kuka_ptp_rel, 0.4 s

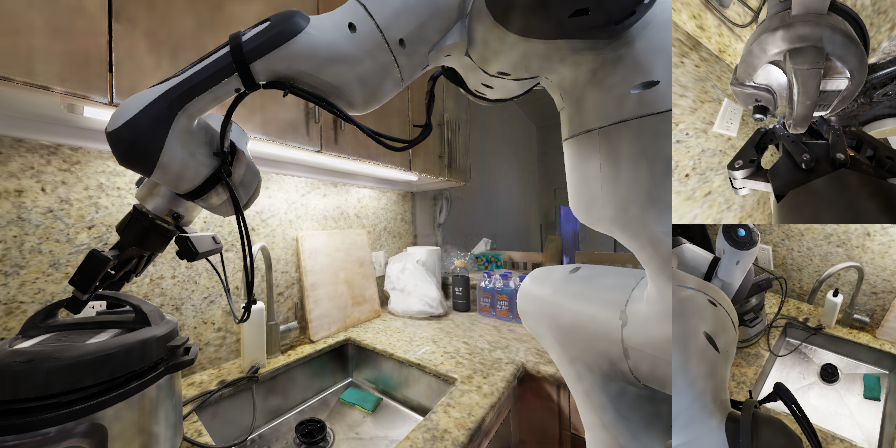R joints 62 5 -32 -116 35 153 -49, 598 370 439, 39 47 -79, -78 62 -2, 60. Camera 35 401 541, 70 -71 1, -71 -70 -3

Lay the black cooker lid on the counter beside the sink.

PTP_REL {A1 0.23, A2 -0.03, A3 -0.08, A4 -0.20, A5 -0.11, A6 0.43, A7 0.30}
GRIP(15.3)
